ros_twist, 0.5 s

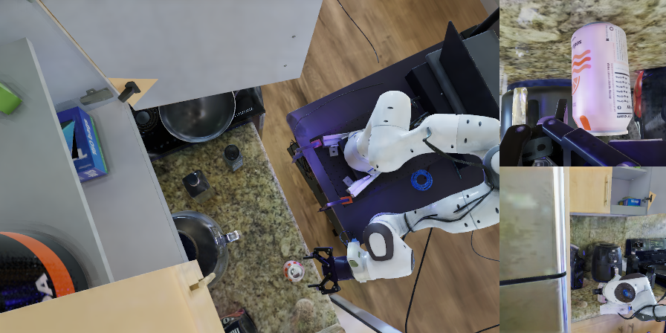R 411 283 33, 82 -26 -51, 31 95 0, 88. Camera 540 116 1469, -8 -17 -98, -90 44 0

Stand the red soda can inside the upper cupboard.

twist: {linear: {x: 0.035, y: -0.013, z: -0.009}, angular: {x: 0.00, y: 0.00, z: -0.01}}
gripper: {position: 0.087}
